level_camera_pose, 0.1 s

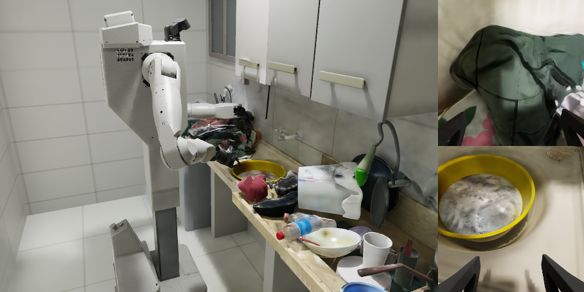R 88 697 1637, 70 54 47, 58 -4 -81, 58. L 156 742 2150, 9 100 2, -92 9 -37, 88. Base. Head 0 57. Camera 799, 0 34 94, 100 0 0
R522674659570554547558496419058 L539686788509600502408509463088 B500500500 E500500

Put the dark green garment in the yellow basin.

L539685788509600502408509463090
